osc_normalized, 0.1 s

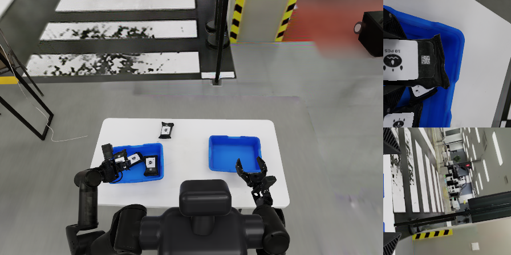R 403 -261 257, 99 17 0, 17 -97 -18, 104. L 426 420 127, 54 5 -84, 21 -97 9, 66. Camera -121 27 1334, 55 0 -84, -1 -100 0

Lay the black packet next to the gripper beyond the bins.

[0.000, 0.000, 0.000, 0.000, 0.000, 0.000, -1.00, 0.005, -0.002, 0.010, 0.000, 0.000, 0.000, 0.52]
